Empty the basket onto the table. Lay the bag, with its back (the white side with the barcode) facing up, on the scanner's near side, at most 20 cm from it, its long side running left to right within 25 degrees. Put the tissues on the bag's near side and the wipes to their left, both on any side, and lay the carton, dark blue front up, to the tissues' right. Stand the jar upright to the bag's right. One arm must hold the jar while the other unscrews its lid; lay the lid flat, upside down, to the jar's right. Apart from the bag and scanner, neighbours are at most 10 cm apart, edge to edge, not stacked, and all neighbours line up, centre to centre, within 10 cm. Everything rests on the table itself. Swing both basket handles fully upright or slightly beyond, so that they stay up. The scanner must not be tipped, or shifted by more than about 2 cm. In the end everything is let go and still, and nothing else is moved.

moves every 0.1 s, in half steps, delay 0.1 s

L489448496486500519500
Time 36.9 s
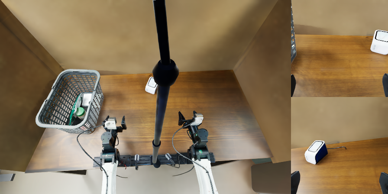C558 R563701345486503599597519513102 L446706342506510599600495495102

L479396490471498537500
L466334493470500552500
L457306501476504559500
L429334512467498556500
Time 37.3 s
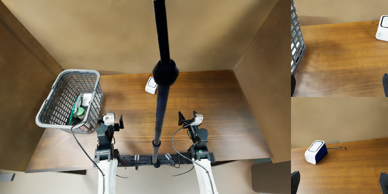C558 R563701345486503599597519513102 L443694340501533594600508496102

L411356522459494554500
L383380528452486543500
L364394532450480534500
L347410530452476525500
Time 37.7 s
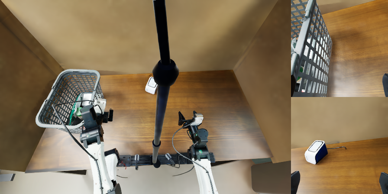C558 R563701345486503599597519513102 L427674342487560579596526497102

L341418529457476520500
L339426523464478514500
L341436521470482511500
L347436513480486513500
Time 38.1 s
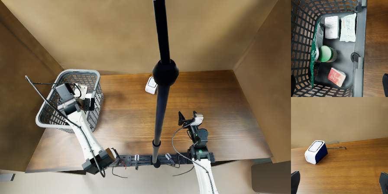C558 R563701345486503599597519513102 L402665347475581554596528503102

L351442512487488513500
L401460507492494512500
L448476505498500511500
L485482499502504508500
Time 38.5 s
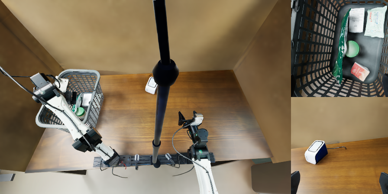C558 R563701345486503599597519513102 L381660349469585544595531508102

L491480498504502507500
L493482497504500507500
L494482499503500505500
L494484499503500505500
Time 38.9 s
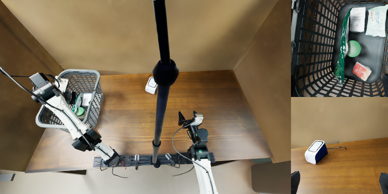C558 R563701345486503599597519513102 L380659349469584544595532506102

L496490499
L498500498
hold
hold
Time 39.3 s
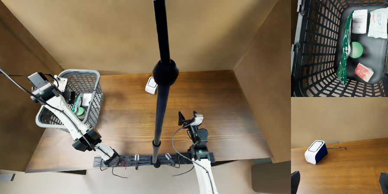C558 R563701345486503599597519513102 L380657349467583545594534507102

L491546533485498495489
L484592565470498492489
L477640593455496491475
L480664605450494495480
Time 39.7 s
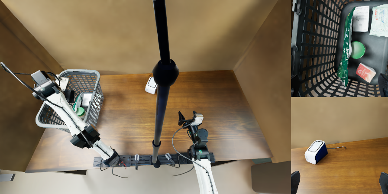C558 R563701345486503599597519513102 L378665354469587538594533503086

L476660595454492504484
L470650588462490513492
L463630557476490513500
L460618531486492509500
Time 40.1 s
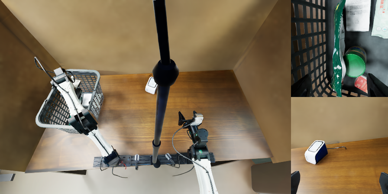C558 R563701345486503599597519513102 L373693371469594516595532495065

L480578502491494504500
L496550493489496498500
L504530491491498498500
L503522495493498497500
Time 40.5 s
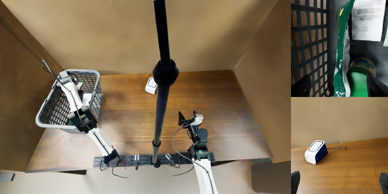C558 R563701345486503599597519513102 L370702374465593513593536496065

L505522495493498497500
L505522495495498497500
L505522495495498497500
L503516497
L500508502
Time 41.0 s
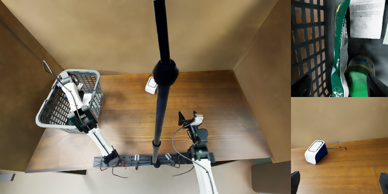C558 R563701345486503599597519513102 L370704373466593511594535495065

L500506502
L500504502
hold
hold
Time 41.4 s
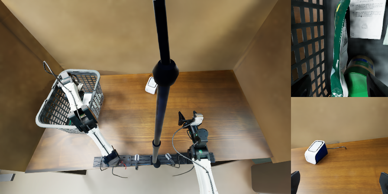C558 R563701345486503599597519513102 L370705374466594510594534496065

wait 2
L489530505
L477560507
L472584504
L469590499495500497500
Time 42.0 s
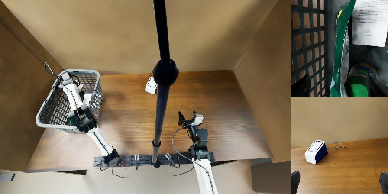C558 R563701345486503599597519513102 L368710376465593512593536497065

L471582498495502497500
L475572499495504497500
L485544499498506498494
L493522497498506498494
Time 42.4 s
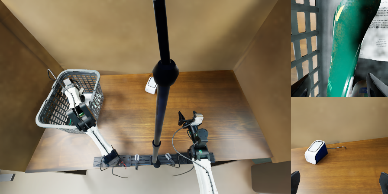C558 R563701345486503599597519513102 L363724377465593510594535498063

L497502497500504498488
L498498498500504498488
L496498499500504498488
L496498499500504498488
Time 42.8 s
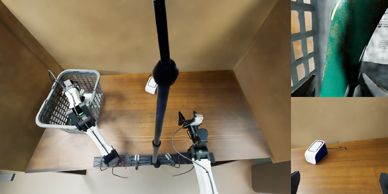C558 R563701345486503599597519513102 L363726376465593510594535497047

L498496500502504498488
L498494502502502500488
L501494504502502500488
L501494504502500500488
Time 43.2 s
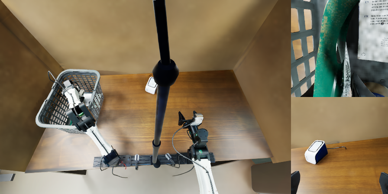C558 R563701345486503599597519513102 L362727376466593509594535496028

L501494504502500500488
L501494504502500500488
L501494504502500500488
L501494504502500500489
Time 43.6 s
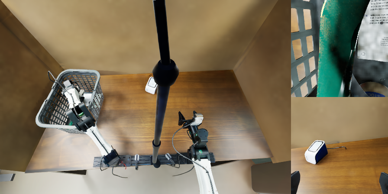C558 R563701345486503599597519513102 L362727375466594509594535496021

L499496504502500502489
L498496502502500502494
L498496502500500502494
L498498502500500502494
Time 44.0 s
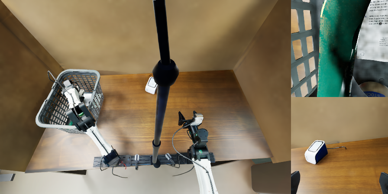C558 R563701345486503599597519513102 L362726376466594510594534495019

L498454502503500503504
L498412502505500505500
L501358506508500510500
L502324508513502513500
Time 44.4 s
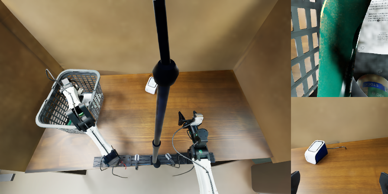C558 R563701345486503599597519513102 L363719375467594509594534495020

L532314514512506526500
L564322521507510533500
L609344519500514539500
L624342522506514546500
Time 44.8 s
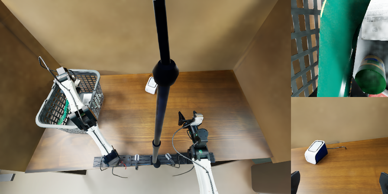C558 R563701345486503599597519513102 L369693377460590514590542492020

L629346508510510547500
L625340499517506549500
L626342495527504547500
L628348494533504546500
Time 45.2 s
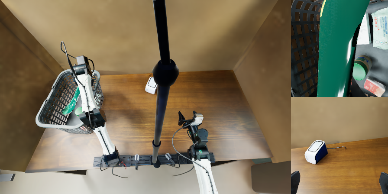C558 R563701345486503599597519513102 L394673383446580524579559482020

L638368492530510543500
L643384491525516540500
L651414487517520539500
L655436488514522538500
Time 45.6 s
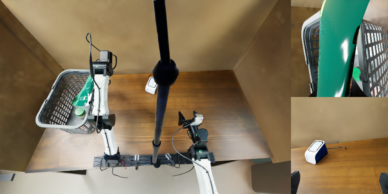C558 R563701345486503599597519513102 L421657386438566542564574479020

L658464484514520538500
L657482480518518535500
L636518484539498500500
L615540491562478464500
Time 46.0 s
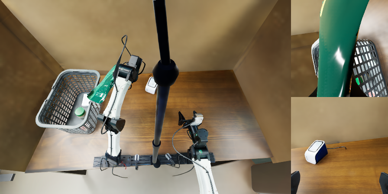C558 R563701345486503599597519513102 L453656386439555556549583472020

L580556493572458429500
L563562490574448410500
L557570489572444398500
L561576487570444390500
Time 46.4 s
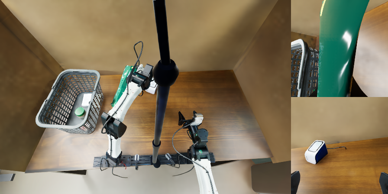C558 R563701345486503599597519513102 L469668389447555565576565507020

L564582484565444385500
L564584482558444383500
L563586480552444382500
L563588478548444381500
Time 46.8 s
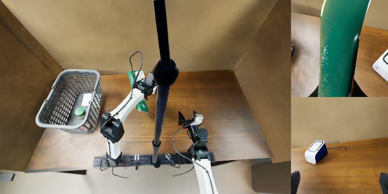C558 R563701345486503599597519513102 L481683390462559572590505543020

L564590474543444378500
L563592472538444377500
L561600472536446375500
L559610473534448376500
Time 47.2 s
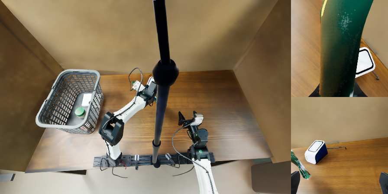C558 R563701345486503599597519513102 L492699390480558579559443557020

L544620478533460400500
L531628483533468425500
L510640488528476461500
L490650484525480490500
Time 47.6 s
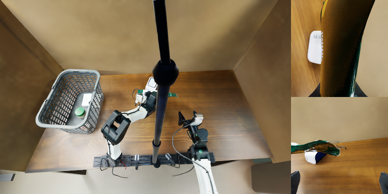C558 R563701345486503599597519513102 L502713392496542591505409542020

L478628482522482505500
L473604481519482512500
L475566479510486516540
L478540476500490518540
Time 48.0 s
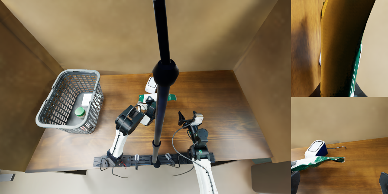C558 R563701345486503599597519513102 L503731393492527596495404527029

L481518478497494515540
L486512481498496511522
L487514480498496511510
L487514480496496511500
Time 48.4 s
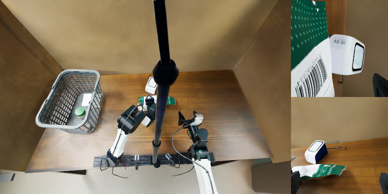C558 R563701345486503599597519513102 L502733392490526596497403526079

L490512484496496509500
L494508489
L495504495
L497502497
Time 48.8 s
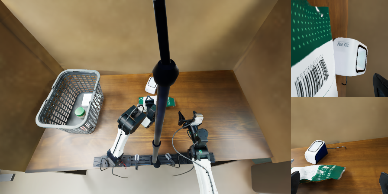C558 R563701345486503599597519513102 L500734390487526596500404527080

hold
hold
hold
hold
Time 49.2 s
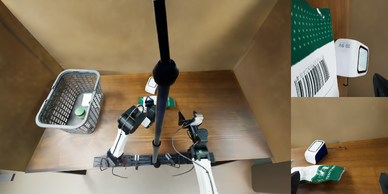C558 R563701345486503599597519513102 L500735390486527595501404527080

L507496466492510500500
L513494430484520500500
L525482382471532496500
L537478353463542492500
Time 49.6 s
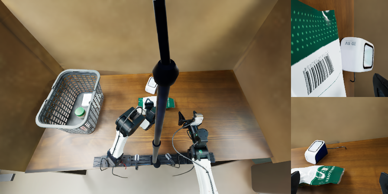C558 R563701345486503599597519513102 L499736381489534593508407535080

L499442394466538512500
L458408450471532535500
L419378512479526554500
L397366551486522565500
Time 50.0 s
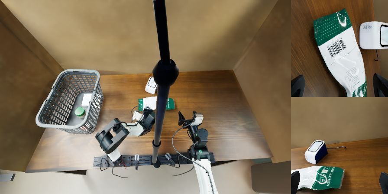C558 R563701345486503599597519513102 L494729362496556583533423554079

L395354570488524566500
L390352567486528567500
L384352558483530563500
L380350551483532561500
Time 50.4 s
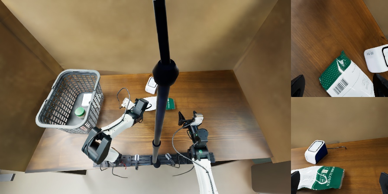C558 R563701345486503599597519513102 L472710369480563575562449560079

L378350539482534557500
L376350531479534554500
L380356522480534549505
L383362520483532545505
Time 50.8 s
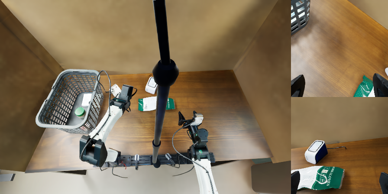C558 R563701345486503599597519513102 L450690373468567567579480558081

L388378510484530538505
L389390506483526533500
L384416501480520523500
L379432500479516515500
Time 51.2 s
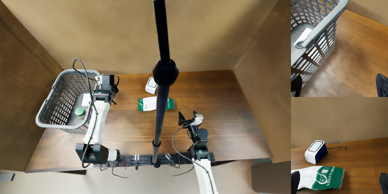C558 R563701345486503599597519513102 L429672373460567562586503551087

L374452493479512505505
L372462493483510498505
L372484487480512492505
L376502486477514491500
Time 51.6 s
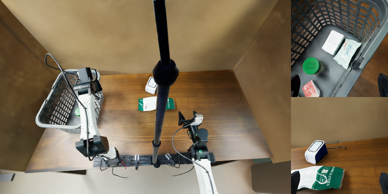C558 R563701345486503599597519513102 L405667368458575550585514550092

L388534486471526490500
L399558485465536489500
L414580482460548486500
L421592485460556484500
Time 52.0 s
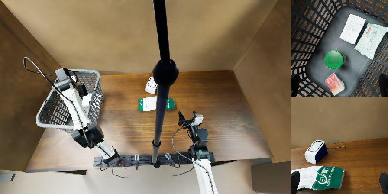C558 R563701345486503599597519513102 L385676362466588533590519540094

L435602486463556481500
L444608488469554478500
L465606498476540475500
L481602506482524475500
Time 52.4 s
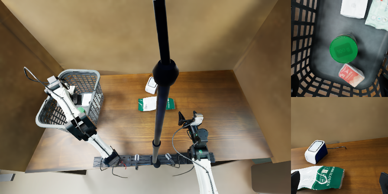C558 R563701345486503599597519513102 L375696357484598514598514512094

L490560512494512483500
L494522510502504491500
L493500508507500494500
L493496508507498496500
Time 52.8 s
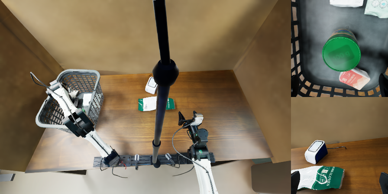C558 R563701345486503599597519513102 L374706357493600506600507503094

L493496508509498496500
L493496508509498496500
L493496506507498496500
L493496506
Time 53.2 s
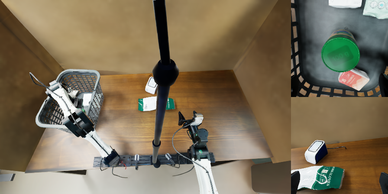C558 R563701345486503599597519513102 L374706357494600508600506503094

L495496505
L497500505
hold
hold
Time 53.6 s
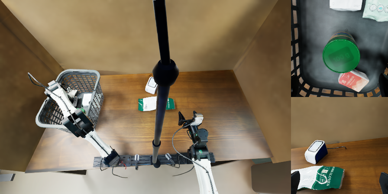C558 R563701345486503599597519513102 L373706358495599510600505504094

hold
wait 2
L500518498490500494500
L502538500482500485500
L503564497482500485500
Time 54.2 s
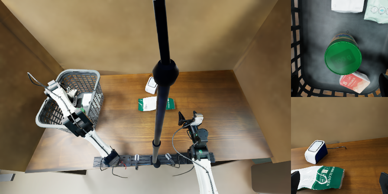C558 R563701345486503599597519513102 L373707359496600509600504504094

L504576499490500492500
L507566494495500497500
L514562489493500495500
L515542486495500497500
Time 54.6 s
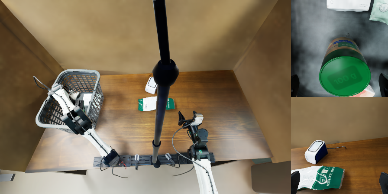C558 R563701345486503599597519513102 L372718360500600504600500503094

L513532487
L513516487
L514502489
L512496489
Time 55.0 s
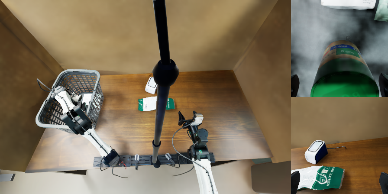C558 R563701345486503599597519513102 L372724360501600503600499503094

L512494489
L512494489498500498460
L512496489498500498460
L508494492498500500460
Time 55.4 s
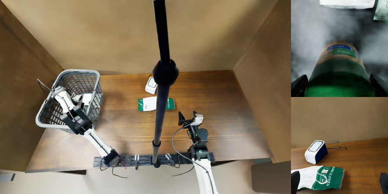C558 R563701345486503599597519513102 L373724359502600503600498503069

L507492492498500500460
L505494495498498500460
L502494498500500502460
L500494500
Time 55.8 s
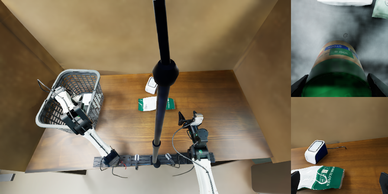C558 R563701345486503599597519513102 L373724359502600502600498503066

L500494500
L498494500
L498494500
L498494500
L498496500
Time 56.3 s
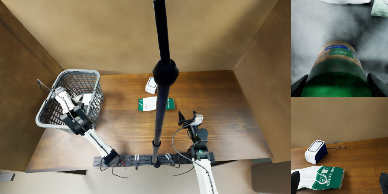C558 R563701345486503599597519513102 L374724358502600502600498503066

hold
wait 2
L498454502505498505490
L498406502510498510490
L498356509518500517490
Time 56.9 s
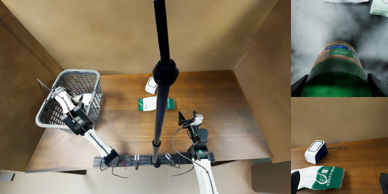C558 R563701345486503599597519513102 L374722357503600502600497504066

L492326520526502525490
L512326526529508528490
L534342532527514531490
L555358535527522529490
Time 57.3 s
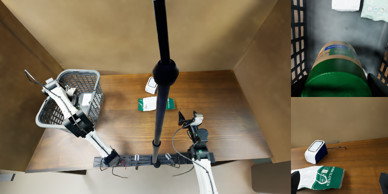C558 R563701345486503599597519513102 L375696358491599513600509503066

L563364535527524529490
L567366532531524530490
L568368530532526532490
R467502509494482493500 L574370531533528530490
